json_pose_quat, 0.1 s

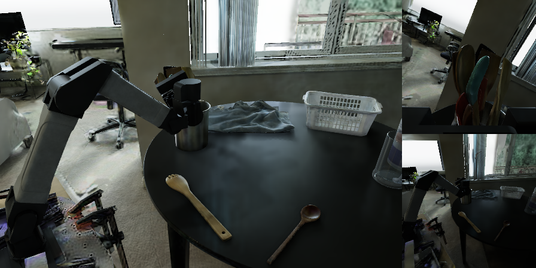R 527 122 185, 34 94 -1, 87 -32 39, 32. Camera 25 -575 518, 58 68 -46, 76 -65 -2
{"arm": {"position": [0.527, 0.122, 0.185], "rotation": [0.281, -0.490, -0.513, -0.646], "gripper": 0.032}}

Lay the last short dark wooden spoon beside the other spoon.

{"arm": {"position": [0.533, 0.136, 0.184], "rotation": [0.277, -0.493, -0.511, -0.647], "gripper": 0.031}}
